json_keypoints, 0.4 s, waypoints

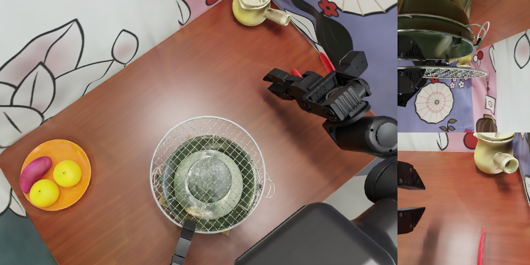R 337 -311 110, 62 6 -78, -78 -7 -63, 28. L 176 88 214, 55 -82 -16, 7 -14 99, 13. Camera 216 31 920, 16 -12 -98, -61 -79 0
{"right": {"points": [262.2, -318.0, 203.3, 355.8, -309.7, 124.9, 318.3, -313.0, 94.6]}, "left": {"points": [110.3, 186.4, 233.1, 177.2, 85.4, 230.4, 174.7, 90.0, 197.9]}}

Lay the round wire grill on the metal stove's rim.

{"right": {"points": [262.3, -318.0, 203.4, 356.6, -309.7, 125.5, 317.8, -313.1, 94.2]}, "left": {"points": [90.0, 192.5, 214.0, 157.6, 93.4, 203.9, 155.8, 96.3, 184.0]}}
